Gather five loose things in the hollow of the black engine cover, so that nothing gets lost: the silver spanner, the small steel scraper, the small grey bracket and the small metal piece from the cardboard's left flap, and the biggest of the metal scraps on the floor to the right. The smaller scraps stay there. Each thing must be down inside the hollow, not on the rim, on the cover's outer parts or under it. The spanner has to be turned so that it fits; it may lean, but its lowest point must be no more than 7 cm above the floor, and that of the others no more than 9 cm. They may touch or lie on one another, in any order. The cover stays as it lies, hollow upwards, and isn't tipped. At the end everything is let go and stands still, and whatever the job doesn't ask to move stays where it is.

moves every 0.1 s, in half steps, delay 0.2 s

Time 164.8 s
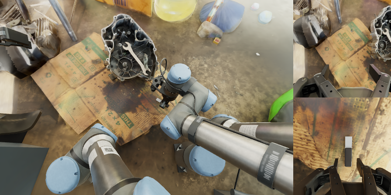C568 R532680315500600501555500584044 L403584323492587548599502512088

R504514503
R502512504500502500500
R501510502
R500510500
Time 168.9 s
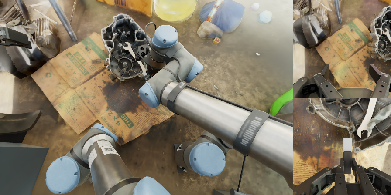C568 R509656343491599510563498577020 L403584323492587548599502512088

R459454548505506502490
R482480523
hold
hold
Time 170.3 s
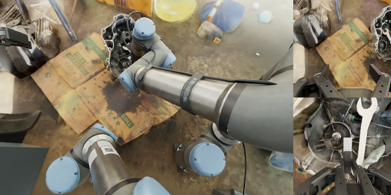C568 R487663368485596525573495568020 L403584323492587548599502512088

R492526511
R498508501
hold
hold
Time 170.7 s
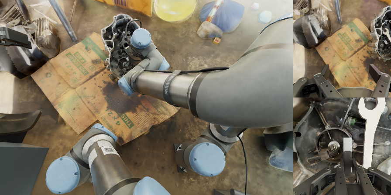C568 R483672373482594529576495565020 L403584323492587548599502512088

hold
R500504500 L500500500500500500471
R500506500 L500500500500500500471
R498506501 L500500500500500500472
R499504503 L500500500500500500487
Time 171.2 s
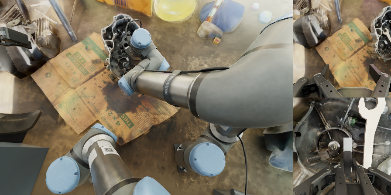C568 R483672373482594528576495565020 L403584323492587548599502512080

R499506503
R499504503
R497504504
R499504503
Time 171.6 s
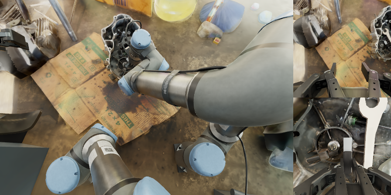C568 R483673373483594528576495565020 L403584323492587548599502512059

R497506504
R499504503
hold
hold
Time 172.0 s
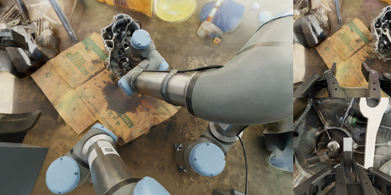C568 R483674373483594528576495565020 L403584323492587548599502512059

hold
hold
R500500500500500500514
R500500500500500500514
R500500500500500500514
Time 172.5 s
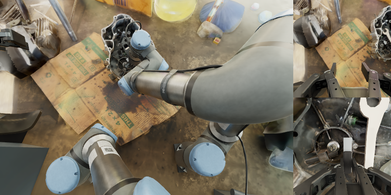C568 R483674373483594528576495565020 L403584323492587548599502512059

R500500500500500500507
R511456486
R523412470
R542378458
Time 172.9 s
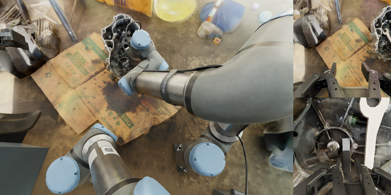C568 R483674373483594528576495565034 L403584323492587548599502512059

R550382457
R570396457
R585408459
R601420460
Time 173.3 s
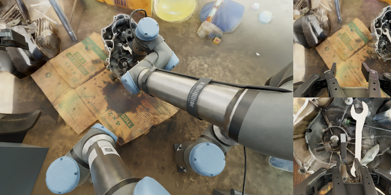C568 R490655367482594528576495565034 L403584323492587548599502512059

R602422461
R603424460
R603424460
R605424460
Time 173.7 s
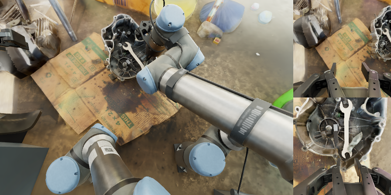C568 R507640360482594528576495565034 L403584323492587548599502512059

R605424460
R603424460
R604422462
R604422462
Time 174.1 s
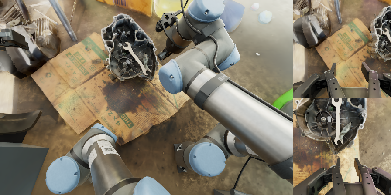C568 R524628354483594528576495565034 L403584323492587548599502512059

R604422462
R565450473
R528478488
hold
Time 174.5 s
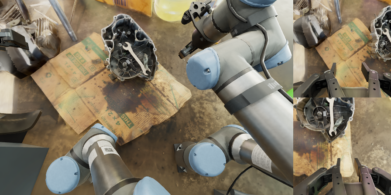C568 R544612346482594528576495565034 L403584323492587548599502512059

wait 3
L497504504499496498500
L496508509500494496500
L492514515498488492500
L490518521497486490500
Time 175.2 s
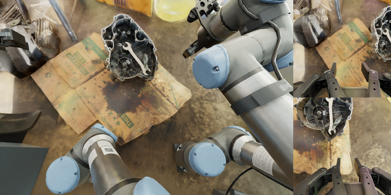C568 R546611346482594528576495565034 L403584324492587548599502514059

L490522528495482487500
L490524532495480487500
L489530535494476485500
L489536539494472483500
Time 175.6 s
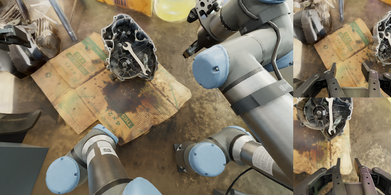C568 R546611346482594528576495565034 L401588328494589546597495523059

L489540544493470481500
L490544550493468481500
L493550553492466484500
L496556558492462484500
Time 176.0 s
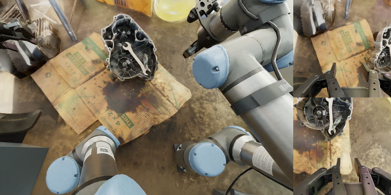C568 R546611345482594528576495565034 L400594335496591541591486540059

L502560560489460483500
L502564562489460483500
L507568562490460485500
L510574564491458487500
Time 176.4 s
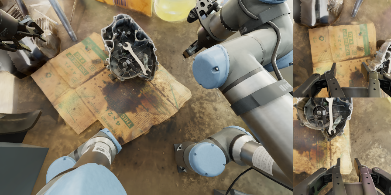C568 R546611345482594528576495565034 L399605345497594535577480560059

L517578563491456487500
L521582563489456488500
L525582561490456489500
L528586560489456492500
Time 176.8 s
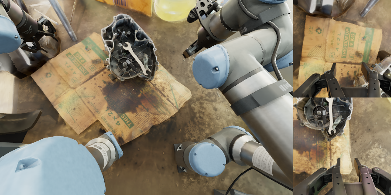C568 R546611345482594528576495565034 L401618356497596528557479580059

L533588555492456493500
L536588553492458493500
L539586550493458495500
L541588544492460497500
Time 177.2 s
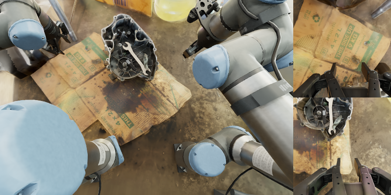C568 R546611345482594528576495565034 L406633367495598521532481593059

L541584540493462499500
L541582535495464498500
L541578533496466500500
L539572527496468502500
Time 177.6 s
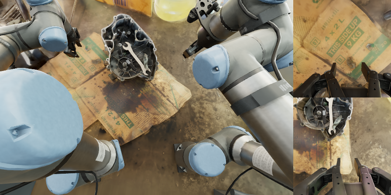C568 R546611345482594528576495565034 L414649375493599515507485599059

L537568524496472502500
L534560518498474501500
L531554516498478501500
L527544513498480501500
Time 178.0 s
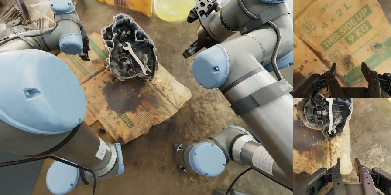C568 R546611345482594528576495565034 L421662379490599511488488598059

L521538510498486501500
L517526507500490500500
L509516504501494502500
L504508500
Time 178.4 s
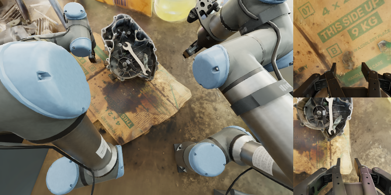C568 R546611345482594528576495565034 L425669382488599509477488597059

L502504499
hold
hold
hold
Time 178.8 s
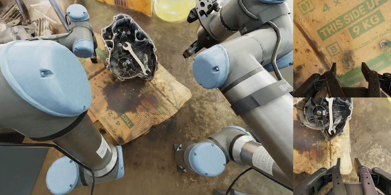C568 R546611345482594528576495565034 L426671382487599509475488596059

L500508500497502499500
L499514503497506499500
L497518504497508499500
L497514504500506500500
L497514504
L498512501
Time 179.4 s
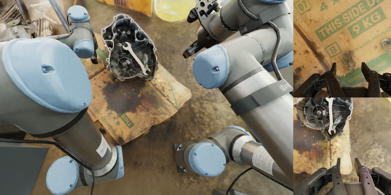C568 R546611345482594528576495565034 L426673382488599508478489597059

L498512501
L498510501500502500500
L498510501
L498510501
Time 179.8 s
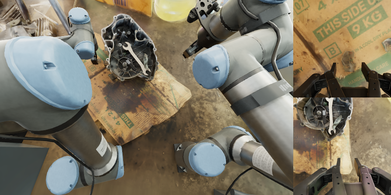C568 R546611345482594528576495565034 L426675383488599508479489597059

L498508501
L498508501
L498506501
L498506501
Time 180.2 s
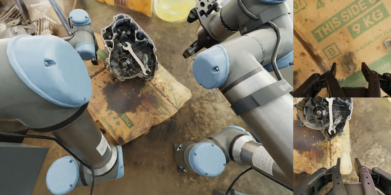C568 R546611345482594528576495565034 L426676383488599508479489597059

L500506500
L500506500
L498506501
L498506501
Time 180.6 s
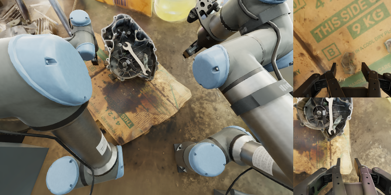C568 R546611345482594528576495565034 L425677383488599509479489597059

L498506501
L500506500
L499508498
L499508498
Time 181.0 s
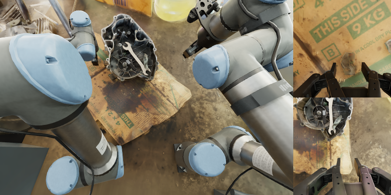C568 R546611345482594528576495565034 L425678383488599509479489597059

L498506501
hold
hold
hold
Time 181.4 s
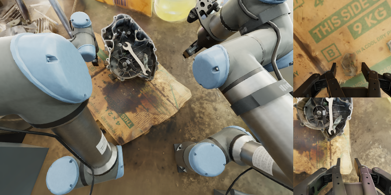C568 R546611345482594528576495565034 L425679383488599508479489597059

hold
L500498500500502500460
L500498500500502500460
L500498500500502500460
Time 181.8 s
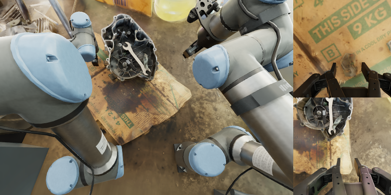C568 R546611345482594528576495565034 L425679383488599508479489597059

L500498500500500500460
L500498500500500500466
L500498500500500500466
L500452500500500500466
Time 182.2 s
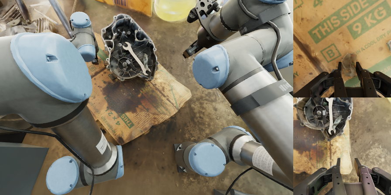C568 R546611345482594528576495565034 L425679383488599508480489597034

L500408500
L500372500
L500374500
L514376493503502501490
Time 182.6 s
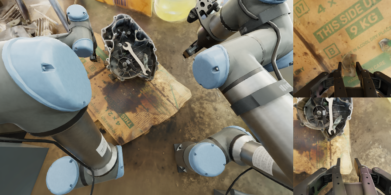C568 R546611345482594528576495565034 L425669383488599508480490597034

L527378486504504503490
L551388472507510505490
L563396465510514506490
L575406457513516507490
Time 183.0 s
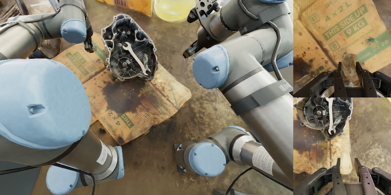C568 R546611345482594528576495565034 L428647381487599510482488598034

L576408456513516507490
L576408456513516507490
L576408456513516507490
L575410457513516507490
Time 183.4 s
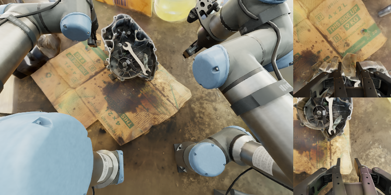C568 R546611345482594528576495565034 L441630374485597519492480598034

L576410456511516508490
L549442473507510505490
L520474487
L498502501
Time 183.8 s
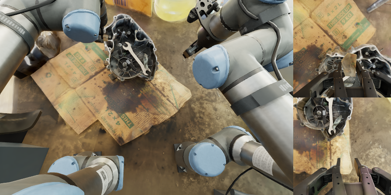C568 R546611345482594528576495565034 L454613367483595528502472596034

hold
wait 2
L505518504
L515560517
L532622527
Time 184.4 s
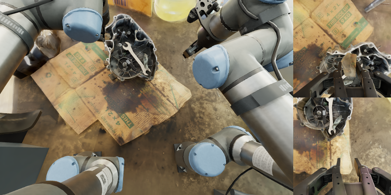C568 R546611345482594528576495565034 L455612366482594529503472596034

L546674528
L556704516
L556708500
L552692482
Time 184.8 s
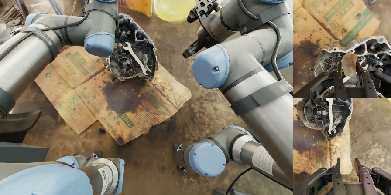C568 R546611345482594528576495565034 L461634371482594529503471596034

L540656473
L526600476
L511546486
L503512496
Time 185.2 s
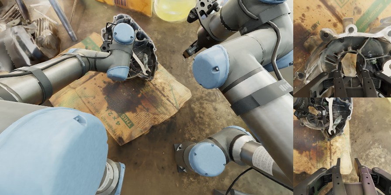C568 R546611345482594528576495565034 L470666368482594529503472596034

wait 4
L500502500
L500504500
L500504500
L498506501
L498506501
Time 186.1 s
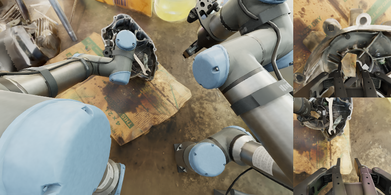C568 R546611345482594528576495565034 L471669367482594528503472596034

L498508501
L498508501
L498508501
L497508499
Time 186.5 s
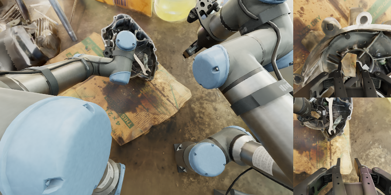C568 R546611345482594528576495565034 L471670368482594529503472596034

L499506498
L499504498
hold
hold
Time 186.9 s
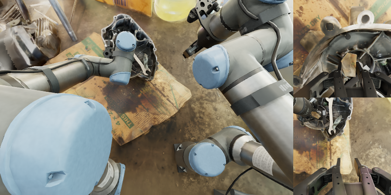C568 R546611345482594528576495565034 L470671368482594529503472596034

hold
L499500498500498500514
L500500500500498500514
L500500500500498500514
L500500500500500500511
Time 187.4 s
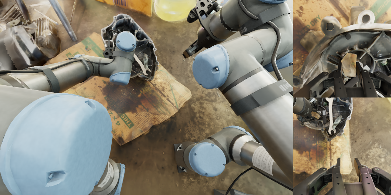C568 R546611345482594528576495565034 L470671368482594528503472596034

L508460489
L516420478
L501388488499502498500
L476388506497502499500
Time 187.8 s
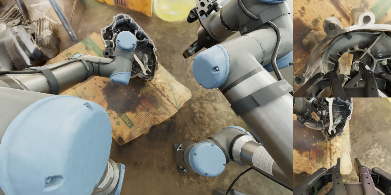C568 R546611345482594528576495565034 L471668366482594528503472596048

L448400529495504498500
L435410540493504499500
L425420547493504499500
L425420547493504499500
